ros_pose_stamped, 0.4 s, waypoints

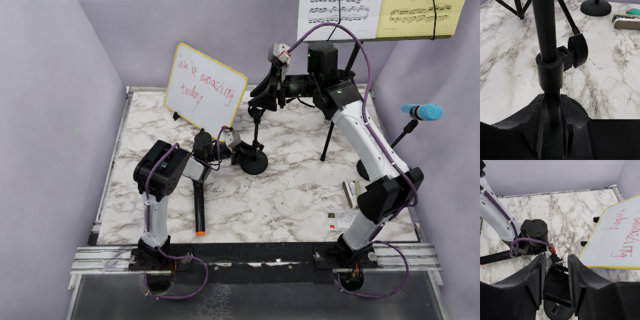R 356 -2 385, 15 97 -18, 99 -14 4, 24. L 364 -10 95, 23 -97 -1, -97 -23 0, 16. Camera -165 35 949, 50 0 -87, -1 -100 -1
right_pose: {position: {x: 0.3563, y: -0.0017, z: 0.3855}, orientation: {x: -0.571, y: -0.514, z: -0.494, w: 0.408}}
right_gripper: {position: 0.0237}
left_pose: {position: {x: 0.3637, y: -0.0096, z: 0.0955}, orientation: {x: 0.558, y: -0.442, z: 0.552, w: 0.435}}
left_gripper: {position: 0.0156}

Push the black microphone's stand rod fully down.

right_pose: {position: {x: 0.3421, y: -0.0002, z: 0.3905}, orientation: {x: -0.573, y: -0.513, z: -0.471, w: 0.432}}
right_gripper: {position: 0.0238}
left_pose: {position: {x: 0.3499, y: -0.0069, z: 0.0692}, orientation: {x: 0.592, y: -0.435, z: 0.505, w: 0.453}}
left_gripper: {position: 0.0000}
